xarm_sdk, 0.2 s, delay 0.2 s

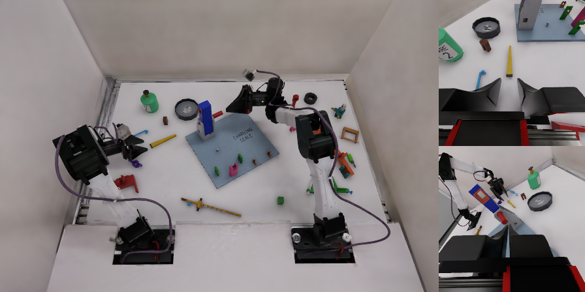R 478 7 133, -2 100 1, 86 2 -51, 2. L 367 360 41, 46 -85 -27, -87 -48 3, 42. Camera -169 41 950, 50 1 -87, -1 -100 -1
right.set_servo_cartesian([478.5, 6.5, 133.3, -89.3, -59.6, 0.5])
right.set_gripper_position(17)
left.set_servo_cartesian([367.0, 360.3, 41.1, 174.4, -74.4, -55.7])
left.set_gripper_position(382)

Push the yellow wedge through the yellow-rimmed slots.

right.set_gripper_position(14)
left.set_servo_cartesian([378.1, 348.6, 26.2, 179.8, -74.3, -60.8])
left.set_gripper_position(394)
